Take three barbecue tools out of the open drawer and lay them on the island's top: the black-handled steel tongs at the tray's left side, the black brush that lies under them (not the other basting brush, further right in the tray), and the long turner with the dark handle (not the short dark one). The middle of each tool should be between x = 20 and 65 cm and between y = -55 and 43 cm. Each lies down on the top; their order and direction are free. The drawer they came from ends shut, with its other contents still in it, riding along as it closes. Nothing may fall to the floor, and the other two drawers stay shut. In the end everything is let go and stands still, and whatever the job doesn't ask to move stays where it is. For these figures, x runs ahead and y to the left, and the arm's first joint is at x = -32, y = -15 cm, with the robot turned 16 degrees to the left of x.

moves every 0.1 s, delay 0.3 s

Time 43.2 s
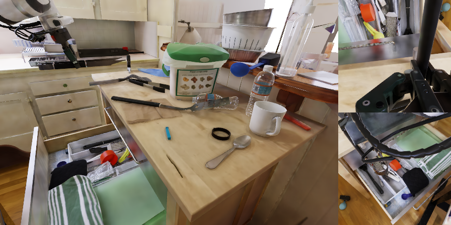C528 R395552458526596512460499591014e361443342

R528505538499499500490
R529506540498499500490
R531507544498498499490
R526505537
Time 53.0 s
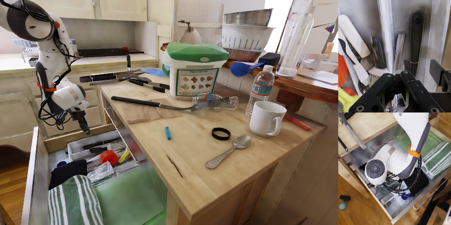C528 R387653460521597508454503589036e391498389

R494520505501498504500
R494519505501498504500
R493519505501498504500
R493516505501498504500
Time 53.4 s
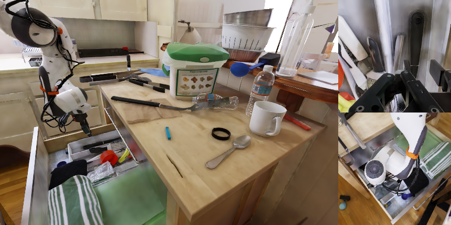C528 R387657461521598508454502589036e392502390

R492514504501498504500
R492511503501497504500
R492510502500497504500
R492509502500498504500
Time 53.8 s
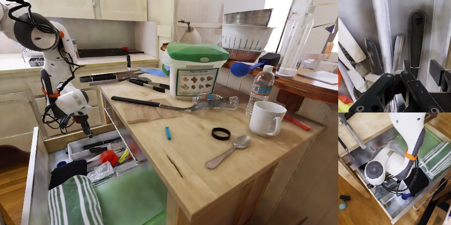C528 R388659461520598508455502589036e392504390

R492509502500498504500
R493508501501499503500
R495506500
R498503500
